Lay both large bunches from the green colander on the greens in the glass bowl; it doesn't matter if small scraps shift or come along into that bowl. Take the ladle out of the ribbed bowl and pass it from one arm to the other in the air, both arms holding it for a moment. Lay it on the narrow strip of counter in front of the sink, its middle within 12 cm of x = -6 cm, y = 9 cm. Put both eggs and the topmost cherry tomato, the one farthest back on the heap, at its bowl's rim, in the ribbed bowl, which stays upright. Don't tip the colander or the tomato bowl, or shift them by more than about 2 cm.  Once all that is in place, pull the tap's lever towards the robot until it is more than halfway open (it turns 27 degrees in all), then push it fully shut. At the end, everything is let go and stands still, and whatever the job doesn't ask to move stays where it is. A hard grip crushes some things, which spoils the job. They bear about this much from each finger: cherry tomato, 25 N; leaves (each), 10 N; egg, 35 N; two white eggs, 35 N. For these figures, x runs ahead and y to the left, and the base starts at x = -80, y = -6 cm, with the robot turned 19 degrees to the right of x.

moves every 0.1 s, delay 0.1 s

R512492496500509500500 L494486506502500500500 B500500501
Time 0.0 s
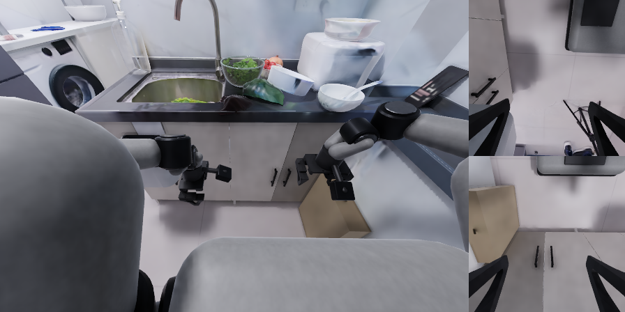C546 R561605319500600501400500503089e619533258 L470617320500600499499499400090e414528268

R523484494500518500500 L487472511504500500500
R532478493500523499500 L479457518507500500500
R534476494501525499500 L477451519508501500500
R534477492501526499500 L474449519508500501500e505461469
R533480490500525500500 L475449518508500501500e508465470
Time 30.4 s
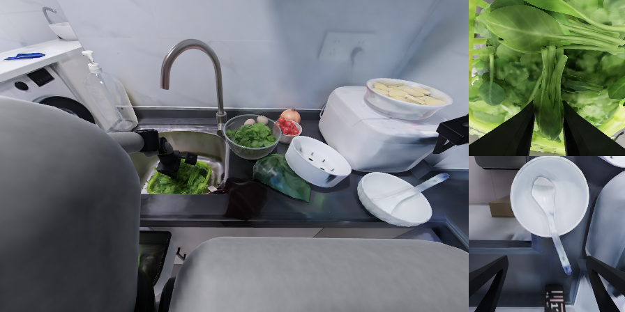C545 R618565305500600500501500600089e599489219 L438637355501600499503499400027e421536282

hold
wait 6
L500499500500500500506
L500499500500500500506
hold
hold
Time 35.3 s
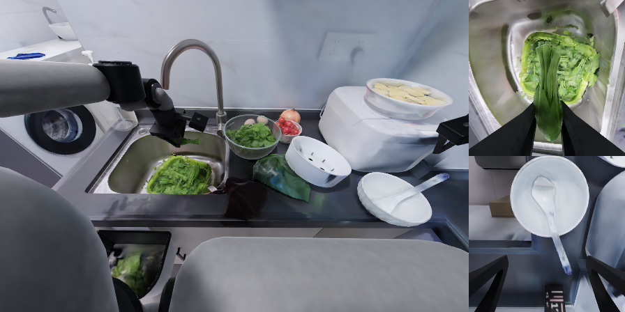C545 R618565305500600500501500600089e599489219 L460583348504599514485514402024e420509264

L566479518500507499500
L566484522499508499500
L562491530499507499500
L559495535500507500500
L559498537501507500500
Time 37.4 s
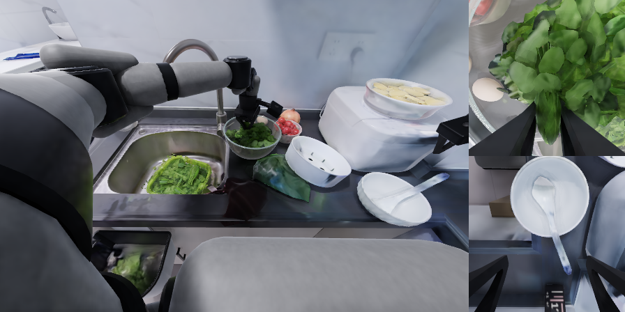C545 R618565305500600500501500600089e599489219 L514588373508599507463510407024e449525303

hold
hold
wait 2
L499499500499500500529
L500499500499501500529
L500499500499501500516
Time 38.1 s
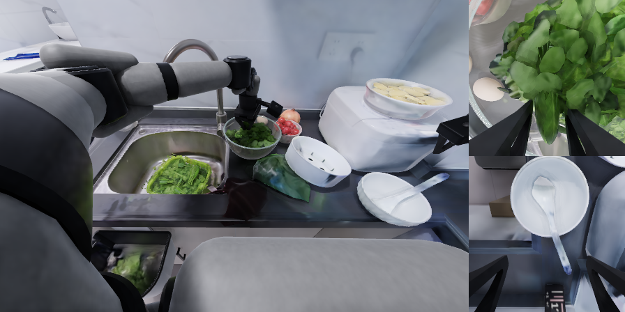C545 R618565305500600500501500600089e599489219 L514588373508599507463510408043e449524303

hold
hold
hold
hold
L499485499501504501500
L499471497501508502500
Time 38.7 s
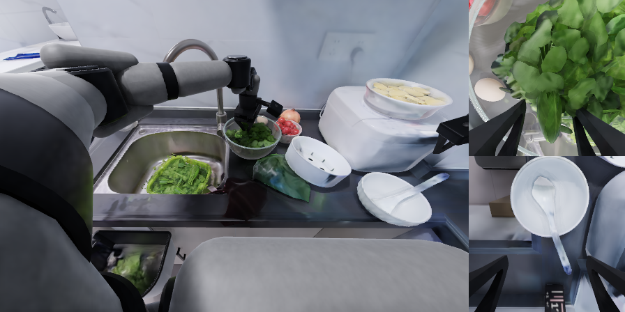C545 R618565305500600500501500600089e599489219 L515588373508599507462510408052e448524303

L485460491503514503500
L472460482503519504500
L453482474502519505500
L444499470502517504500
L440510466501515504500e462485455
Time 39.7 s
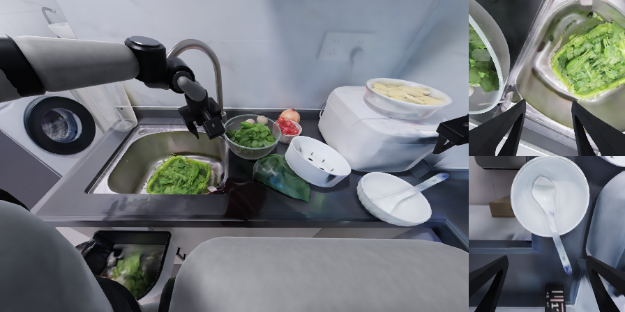C545 R618565305500600500501500600089e599489219 L475581351501599516412508452053e423511274

L471559495500519503500
L477561502500518503500
L481562505500517503500
L488561505500517502500
L491548505500514502500
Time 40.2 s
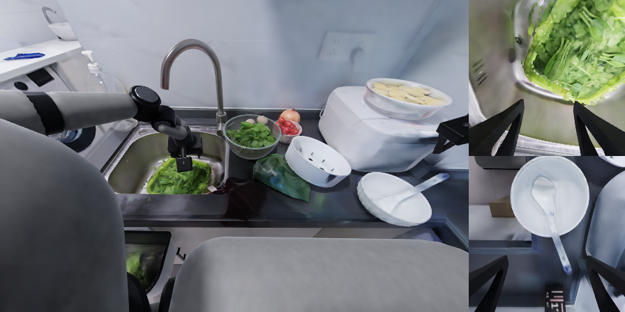C545 R618565305500600500501500600089e599489219 L460610353498598520401501485056e421521277

L492539502500511502500
L499520501500506500500
L501506500
L502500499
L502499500
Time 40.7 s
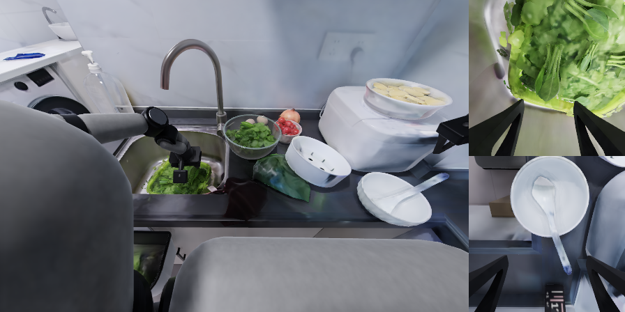C545 R618565305500600500501500600089e599489219 L457623354498598520400499498056e422530282

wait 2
L502511506496501499500
L503522514491502499500
L506529513492502500500
L510531506495502499500
L507527499497502499500
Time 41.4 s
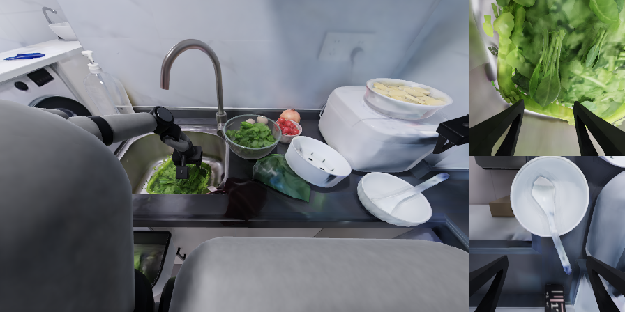C545 R618565305500600500501500600089e599489219 L457630359499599512400499499056e427537289

L502522499
L500511499499500500476
L499503500500499500476
L501499501501500500488
hold
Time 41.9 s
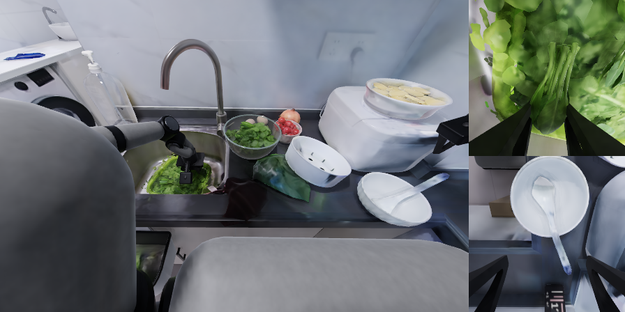C545 R618565305500600500501500600089e599489219 L458637359499600510400499500033e429542292

hold
hold
hold
hold
hold
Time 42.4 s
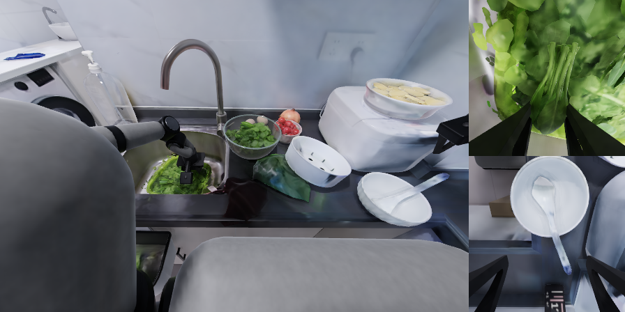C545 R618565305500600500501500600089e599489219 L459637359500599510400500500033e429541291

hold
L501484497
L502467493
L500459494
L497458498
L498476497
L499492497
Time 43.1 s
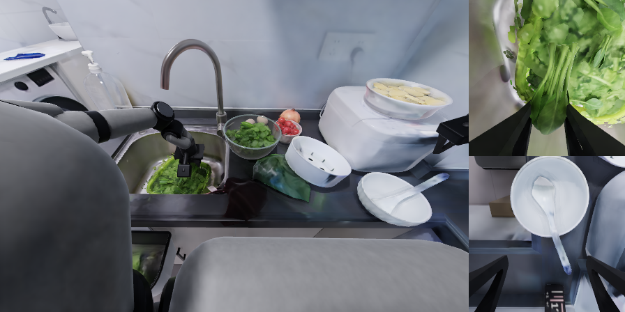C545 R618565305500600500501500600089e599489219 L460623357500599511400500500033e426533288

L499500497
L499500497
L499500497
L499500498
hold
hold
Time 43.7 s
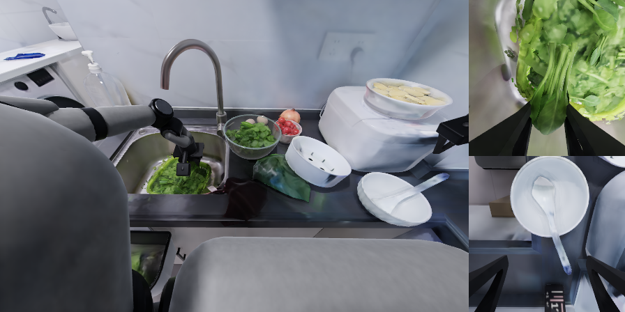C545 R618565305500600500501500600089e599489219 L460622357500599511400500501033e425531287

hold
L499484495501495499500
L499469491503490498500
L496449492507485498500
L493436492509481498500
L496433490509479498500
L500435491508478498500
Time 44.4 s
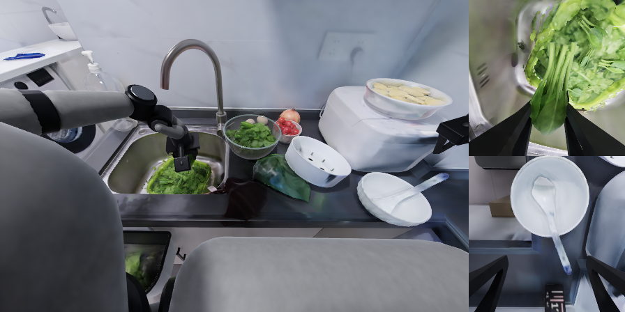C545 R618565305500600500501500600089e599489219 L460603350502599517403506477033e421519275

L517440497505478498500
L531445502503478498500
L547459509501480497500
L557470514499482497500
L563483517498482497500
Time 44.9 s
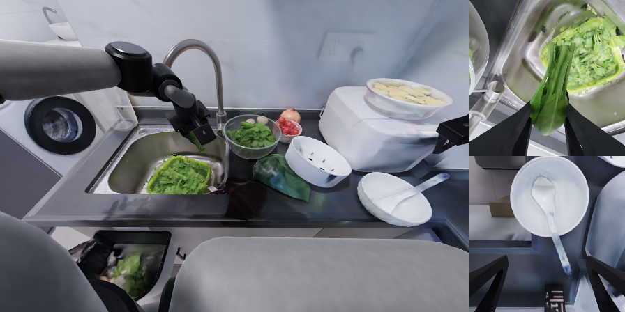C545 R618565305500600500501500600089e599489219 L472579350497598520421510439033e422508268

L567489518499483496500
L566496519499483496500
L562501520498482497500
L546514516498484497500
L535525510499487496500
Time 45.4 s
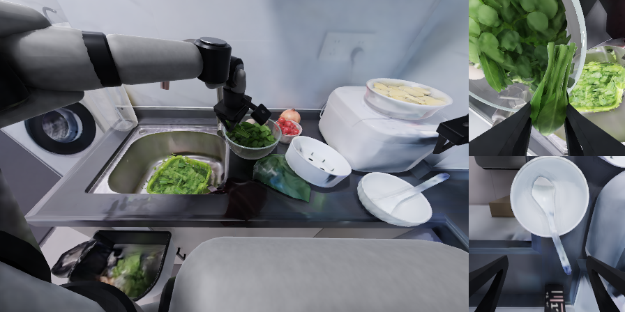C545 R618565305500600500501500600089e599489219 L502578358496599515447511416033e436512290

L517530506498488497500
L508529505498491498500
L505514504500495499500
L503504503
L503498503
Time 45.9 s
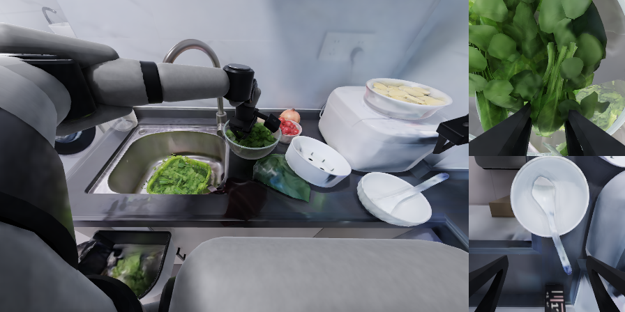C545 R618565305500600500501500600089e599489219 L508590360497599510462508408033e443519298

L502497504
L501497504
L501497504
L501497503
L501498502
L501498501
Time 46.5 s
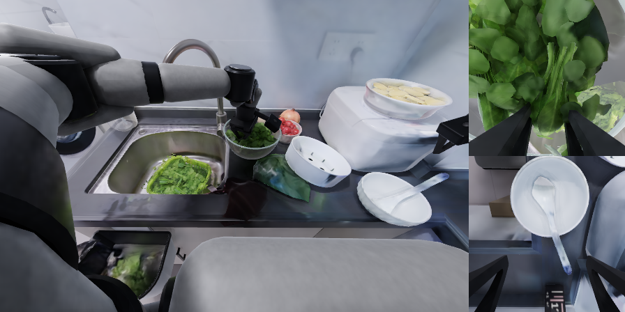C545 R618565305500600500501500600089e599489220 L509590360497599511462509408033e443520298

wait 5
R512505504500498499472 L500499500500501500519
R524512507500495498472 L500499500500500500519
R537521510500492497486 L500488499499499493511
R540527512500489498500 L500477498498498487500
R542529512499489498500 L496467496496497481500
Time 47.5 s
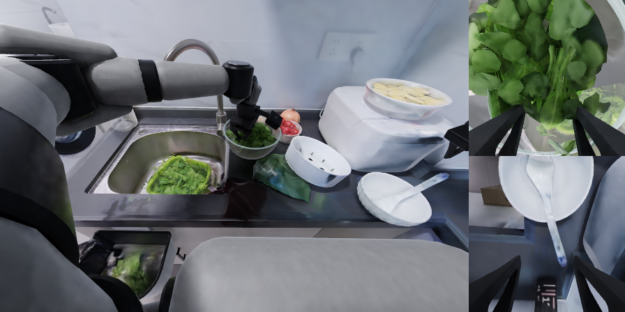C545 R629569309504600502492498600061e603491225 L510586361503599511463512408052e441520297

R541529512499489498500 L496466492494496478500
R532524510500491498500 L494467487494495477494
R526517510500493498500 L494468483494496477494
R512508507500496500500 L493470479494496477500
R503504504 L493470478494496476500
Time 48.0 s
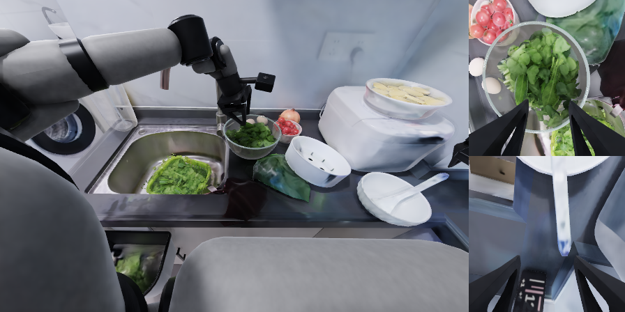C545 R647580312508600501478501597061e611498236 L510565356542590505475516405045e428519287

R498501501 L493470476494496477500
L492470477494495477500
L493475481495496481500
L494480485496497485500
L497490491498499492500
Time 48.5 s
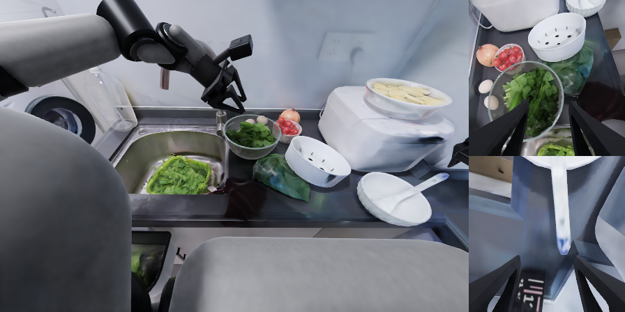C545 R648581313508600501477500597061e612499237 L507549345574568501488515402045e417516272

L499498496
hold
hold
hold
hold
hold
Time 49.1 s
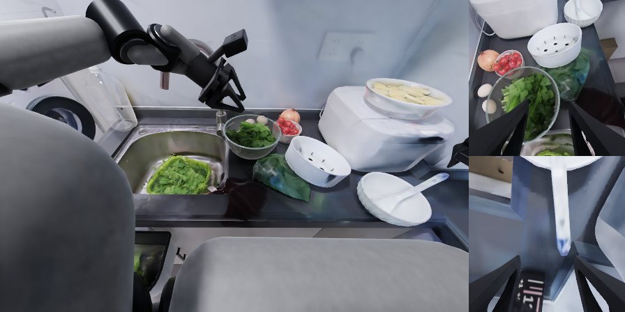C545 R648581313507600501477500597061e612499238 L507548344577564501489515402045e416516269

hold
R499514503500498500500
R499529506501497500500
R499534503
R500529501
R502517498499501499460
R502506498499501499460
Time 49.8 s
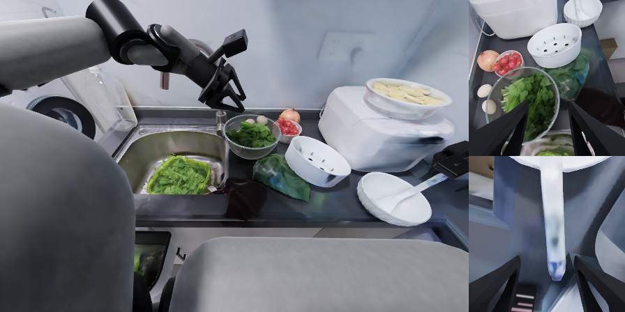C545 R647592316507600504473498596054e614502241 L507548343577564501489514402045e416516269

R502501498499501500460
R502500498499501500474
R502500498499501500482
R502501498499501500482
R502500498499500499482
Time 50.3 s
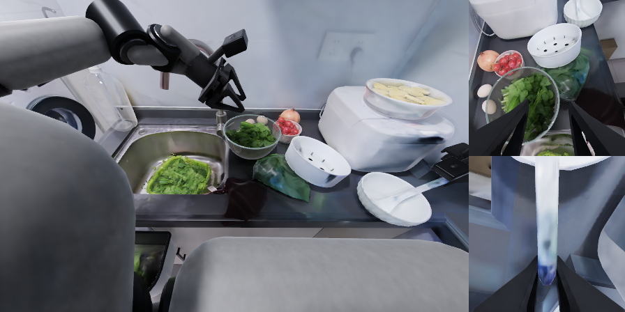C545 R647593316508600503474499596018e614503242 L507548343577564501489514402045e416516269

R501500498
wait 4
R501483496499500503490
R503466493498500506490
R502444493498501508490
R504428494499501508490
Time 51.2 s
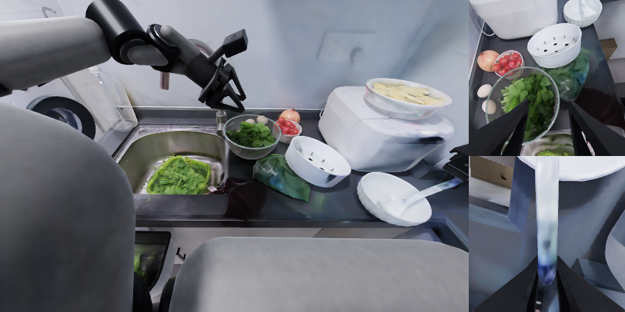C545 R646587311500600497474503596018e614502240 L507548343577564501489514402045e416516269

R481437497501502509490
R460454497502503509490
R440472502503503508490
R436487501503505506490
R434491502503505505490
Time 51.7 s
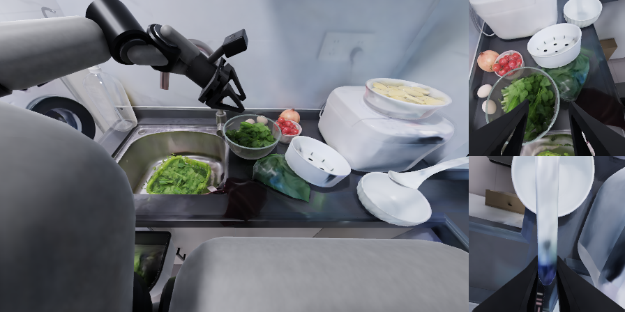C545 R629565310486599497478500598018e608495232 L507548343577564501489514402045e416516269

R434488505504505505490
R435489510505505505490
R435492514505505506490
R437495523504505506490
R438497531504505506490
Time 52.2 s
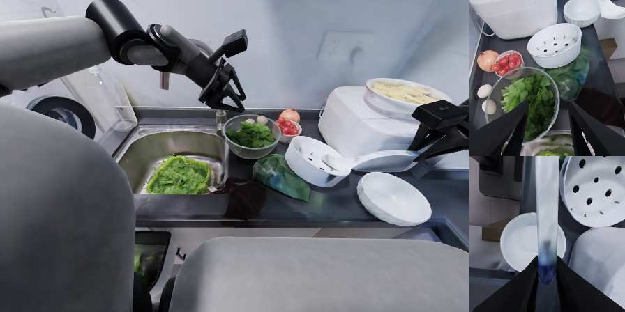C545 R596564313477597502489496599018e604492226 L507548343577564501489514402045e416516269

R439499539505504506490
R441502540504503507490
R439504539503503507490
R436505536503503507490
R431504529504502508490
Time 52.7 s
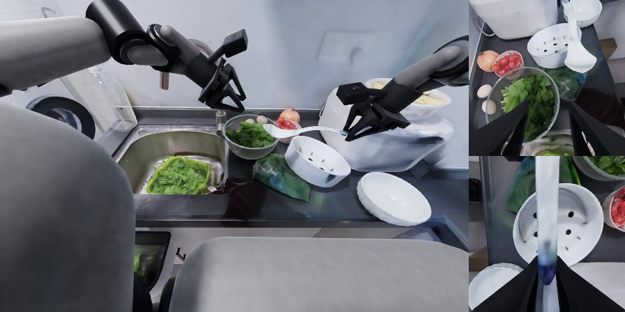C545 R568565333469595510500490599018e614503244 L507548343577564501489514402045e416516269

R430503525504503508490
R430501519504503507490e491531557
R429499515504502507490e481522554
R443494512505502504490
R454490512506501504490
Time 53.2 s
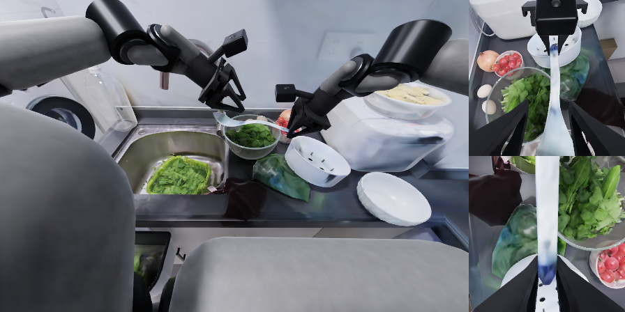C545 R536569342460590515509488599018e615521271 L507548343577564501489514402045e416516269

R476495505502501503490
R492497503e496497504
R499497502e499494499
R501495504
R500494504
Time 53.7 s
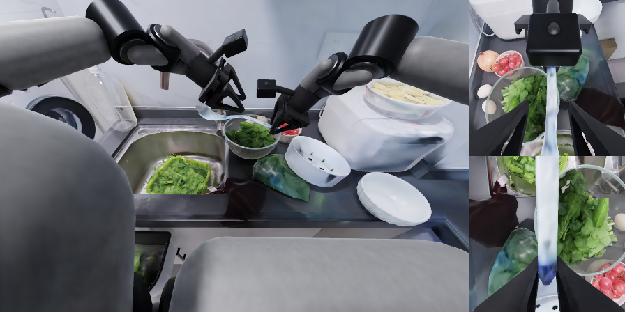C545 R527569344457589517510486599018e611524279 L507548343577564501489514402045e416516269

R500495504
R500496502
R500497501
R500498501
hold
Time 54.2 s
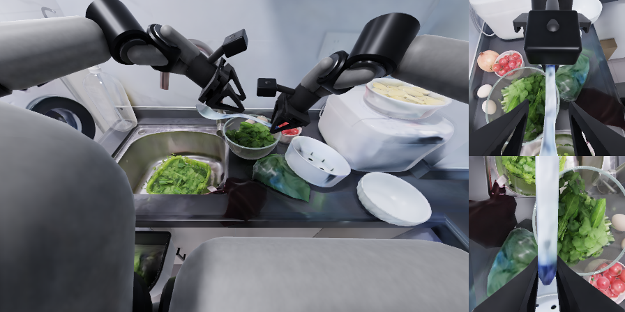C545 R527568344457589518510485598018e611524279 L507548343577564501489514402045e416516269

hold
L503510501
L507521502
L508528502
L510528501499500500500
L506516501500500500460
L502506500500500500460
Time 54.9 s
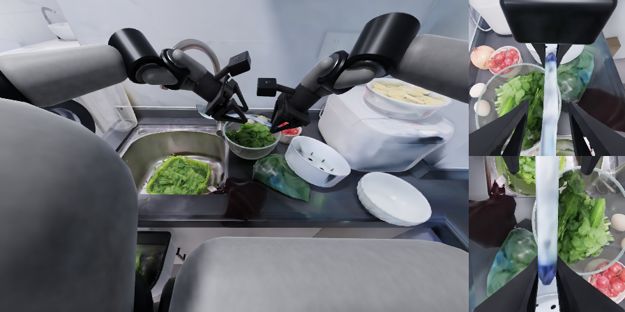C545 R527568344457589518510485598018e611523279 L510557344577564501490514401038e416520272

L500501501501500500471
L500500501501500501485
L500500501501500501485
L500500501501499501485
hold
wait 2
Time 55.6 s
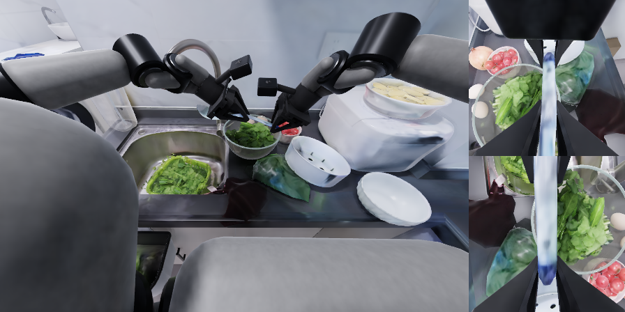C545 R527568345458589518511485598018e611523279 L510558344577563501490514402016e416521272

hold
R500500500500500500532
R500500500500500500532
R507486497500500500526
R513473495500500500507e504473481 L500498499
R524470506497508500500e502472482 L487500489499500499490
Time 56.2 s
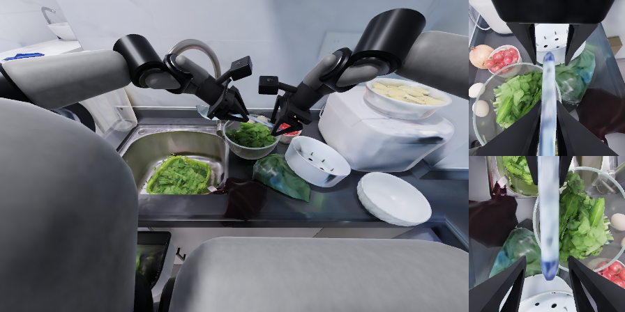C545 R528565344456588518510485598048e611522278 L510559344577564502490514402016e416519271

R531475517493515501500 L473502478498500498490
R531496524488520503500 L457506469496498498490
R524506527488521504500 L448511464494497498490
R519511529489521504500 L446510461494497499490
R518514528488521504500 L446509462495497499490
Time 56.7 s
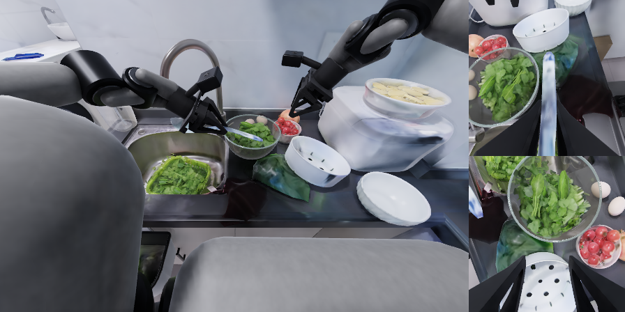C545 R542559354458589518539500592049e610517278 L493561332578562501492512401016e415510253

R518515531489521504487 L447510462495497498490
R517516533491521504487 L447514464495497498490
R515519534492522505494e486514521 L447522468496496498490
R515522536493523505500e484513521 L449529470496497498490
R515522539496524503500 L454539474495498498490
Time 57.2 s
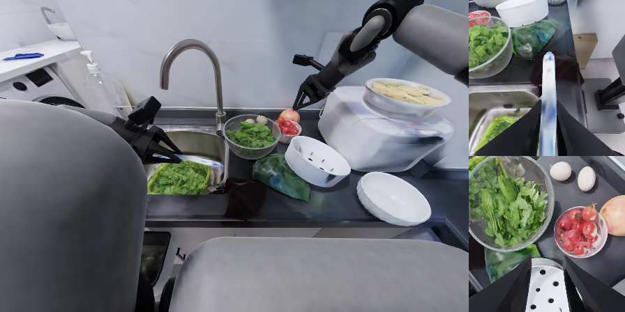C545 R553566371457588522571518568036e604525289 L467569314581559500496505400016e420500236

R511526537496523503500 L459545480495498499490
R508529535496520504500e479514519 L465550483495498498490
R507532532496519504500e478506517 L469551485495499497490
R501524522499511501500 L479545490496499498490
R492518512 L489537494
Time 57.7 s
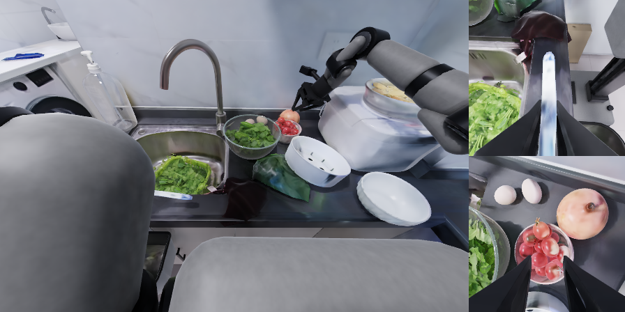C545 R560578390462587533590526534036e595532298 L446593305582557499500497400016e416507243

R492511504 L498527497
R497506500 L500521499
R500504499e499493500 L500512499
R500503499e499493499 L501504498
L499502497
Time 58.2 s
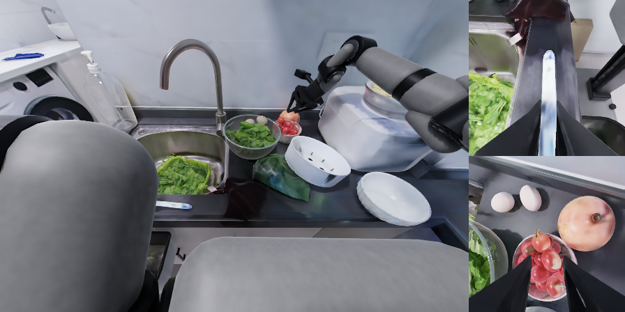C545 R557582392463586533590526535036e592533300 L445603305583556498500497400016e413514248

L499501498
L499502498
L499501497
L499501498
L499501498
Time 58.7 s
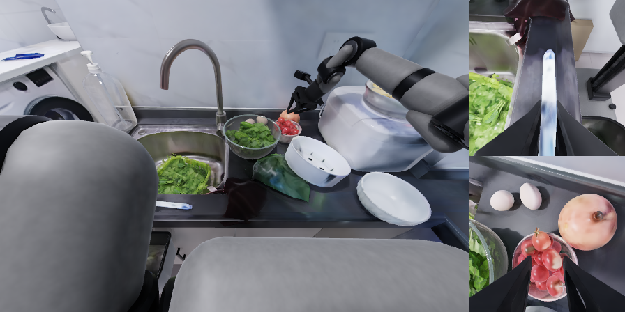C545 R557582392462586533590526535036e592533300 L445603305583556498500497400016e413514249

hold
hold
hold
hold
R493508500498503499500 L500499500500500499526
R486516501496505497500 L500499500500500499526
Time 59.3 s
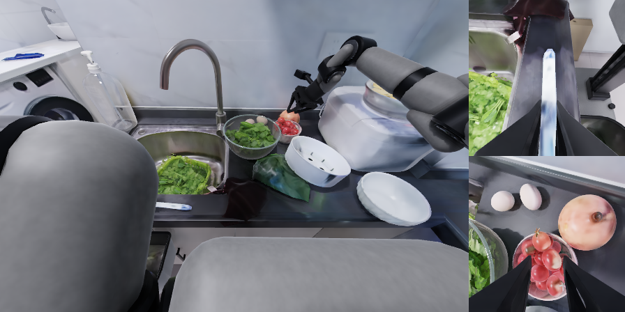C545 R558582392463587534591526533036e591532301 L445604304583556498500497400017e414513248

R482520502497503497500 L499483501501500500521
R481521502498501499500 L498467503503499499500
R490520503e488498505 L501457521506498500500
R493519503e489495504 L505458537508497500500
R493509503 L516467553509499499500
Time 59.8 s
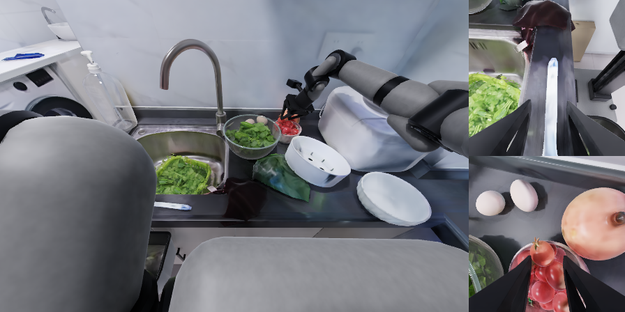C545 R553592394468589532593524527036e586534303 L444594308582557502503500400040e415509245

R493504503 L521479559508499499500
R495502502500500500488 L522487550506499499500
R497502501500500500488 L517489539505499499500
R498501500500500500494 L508492522503500499500
R498501500 L502494510
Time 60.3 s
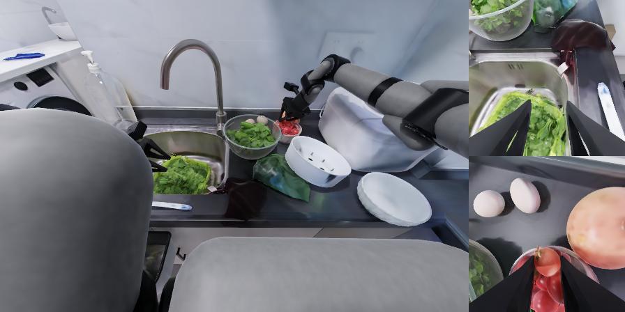C545 R551594394467589531593525527028e584534304 L453587329583556508503510401040e413513251

L500496503
L500495503
R498500500500499500506 L500495503
L500495503
R498499500 L500496503
L500497502
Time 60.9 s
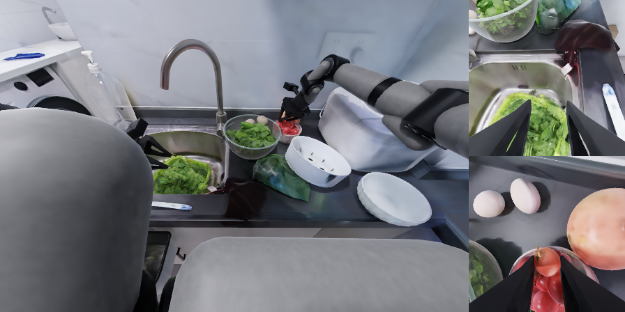C545 R551594394467589532593524528028e584534304 L453586331583555509504510401040e413514251

L500498501
hold
hold
hold
hold
